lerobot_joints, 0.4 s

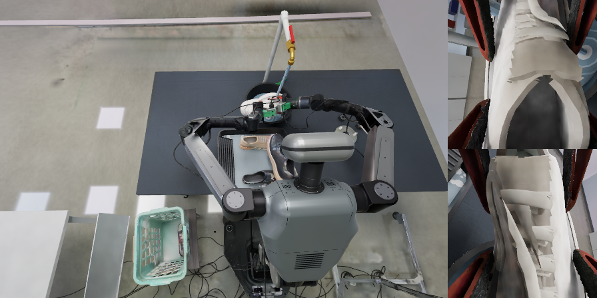R joints 30 145 -81 4 -22 -67, 531 -6 238, 26 86 -44, 72 12 68, 60. L joints -31 148 -55 64 70 -9, 515 55 239, 72 -38 -58, -66 -12 -74, 61. Camera -67 288 1166, 36 -2 -93, -6 -100 0
{"right_j1.pos": 29.8, "right_j2.pos": 145.5, "right_j3.pos": -80.8, "right_j4.pos": 4.2, "right_j5.pos": -22.0, "right_j6.pos": -67.1, "right_grip.pos": 65, "left_j1.pos": -31.1, "left_j2.pos": 147.6, "left_j3.pos": -54.8, "left_j4.pos": 63.7, "left_j5.pos": 69.5, "left_j6.pos": -9.3, "left_grip.pos": 67}

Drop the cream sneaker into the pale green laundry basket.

{"right_j1.pos": 29.9, "right_j2.pos": 145.4, "right_j3.pos": -80.6, "right_j4.pos": 3.8, "right_j5.pos": -22.1, "right_j6.pos": -66.4, "right_grip.pos": 29, "left_j1.pos": -31.1, "left_j2.pos": 147.7, "left_j3.pos": -54.9, "left_j4.pos": 63.8, "left_j5.pos": 69.6, "left_j6.pos": -9.3, "left_grip.pos": 22}
